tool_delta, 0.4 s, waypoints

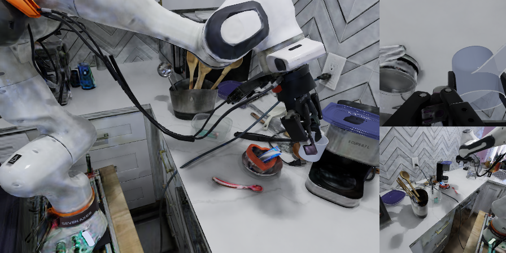R 257 308 375, 41 84 -37, 65 2 76, 44. Camera 574, 0 57 82, 100 1 0

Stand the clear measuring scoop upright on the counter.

R593477632499496502460
